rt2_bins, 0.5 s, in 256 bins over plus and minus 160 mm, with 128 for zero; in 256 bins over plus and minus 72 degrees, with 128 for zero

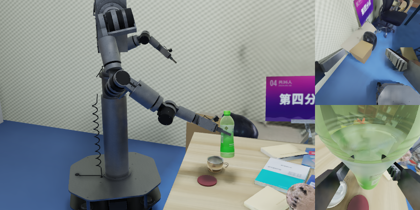R 490 -707 235, 88 -25 -41, -13 -94 30, 50. L 498 429 316, 73 0 -68, 2 -100 1, 78. Base. Camera -89 -2118 916, 17 92 -34, 98 -18 0

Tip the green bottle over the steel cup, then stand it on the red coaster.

0 62 118 45 158 125 84 139 128 128 128 128 128 128 2 128 128 128
